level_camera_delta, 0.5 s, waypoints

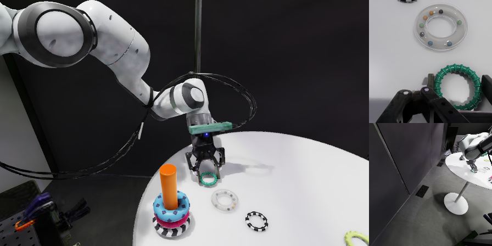R 76 518 540, 14 77 -63, -97 -1 -23, 64. Camera 536, -1 49 87, 100 1 0

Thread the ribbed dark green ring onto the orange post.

R477382471500500500460
